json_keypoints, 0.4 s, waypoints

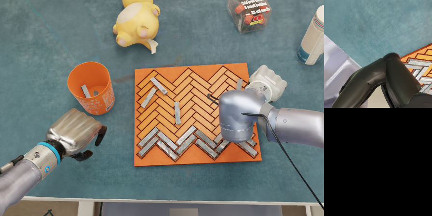R 453 -142 26, 27 62 -74, 83 -54 -14, 66, tips -38 87 121, -51 140 131, -52 80 88, -62 79 67, -76 79 55. L 265 219 87, -18 -29 -94, 86 -51 0, 17, tips 16 97 108, 39 118 132, 41 76 89, 54 80 72, 68 78 57. Camera -3 -3 862, 44 8 -90, 5 -100 -6
{"right": {"points": [420.3, -215.4, 114.9, 417.2, -118.4, 32.2, 489.2, -164.8, 20.2], "thumb": [-37.6, 86.7, 120.8], "index": [-51.2, 140.5, 130.6], "middle": [-51.9, 79.7, 88.1], "ring": [-62.2, 79.0, 67.5], "little": [-76.4, 79.4, 55.1]}, "left": {"points": [286.2, 254.4, 199.6, 281.1, 209.9, 86.7, 249.2, 228.9, 86.8], "thumb": [16.0, 96.9, 107.9], "index": [38.8, 118.4, 131.6], "middle": [41.4, 76.3, 89.0], "ring": [54.4, 79.9, 72.3], "little": [68.3, 78.0, 56.8]}}

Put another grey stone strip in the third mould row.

{"right": {"points": [419.5, -216.4, 114.0, 426.2, -125.8, 29.6, 477.9, -159.2, 20.7], "thumb": [-36.7, 88.6, 119.0], "index": [-51.3, 138.0, 130.7]}, "left": {"points": [286.3, 254.5, 199.8, 283.1, 208.8, 86.9, 247.3, 230.2, 87.0], "thumb": [15.7, 97.2, 107.1], "index": [38.7, 117.7, 131.3]}}
